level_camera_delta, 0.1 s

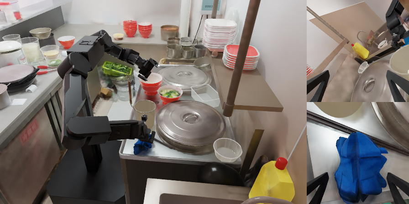R -58 845 867, 13 91 40, 96 -2 -27, 99. L -15 602 1198, 33 -8 -94, -60 75 -28, 98. Camera 903, 0 56 83, 100 0 0

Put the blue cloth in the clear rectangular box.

R502527502500501501501 L500500500500500500502
